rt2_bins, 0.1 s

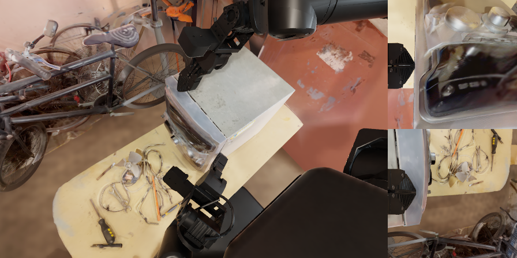R 470 -140 347, 26 43 -86, 96 -13 23, 0. L 252 -124 213, 34 -72 -60, -3 -65 76, 0. Camera 172 54 816, 33 -26 -91, -62 -78 0

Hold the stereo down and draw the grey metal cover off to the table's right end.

0 128 127 128 128 128 128 255 128 128 128 128 128 128 255
